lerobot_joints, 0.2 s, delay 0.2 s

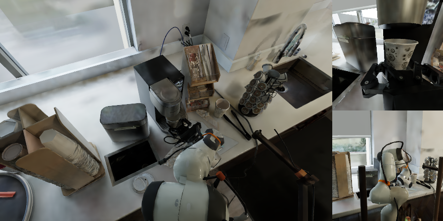R joints -21 32 -24 -117 124 102 34, 641 -334 102, 97 23 -7, 23 -97 -1, 73. Camera 197 -61 958, 51 -27 -82, -47 -89 0
{"j1.pos": -21.0, "j2.pos": 32.5, "j3.pos": -24.3, "j4.pos": -116.6, "j5.pos": 124.5, "j6.pos": 101.6, "j7.pos": 33.6, "grip.pos": 82}

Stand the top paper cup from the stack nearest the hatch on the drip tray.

{"j1.pos": -20.1, "j2.pos": 34.8, "j3.pos": -22.9, "j4.pos": -112.8, "j5.pos": 126.1, "j6.pos": 104.0, "j7.pos": 34.3, "grip.pos": 83}
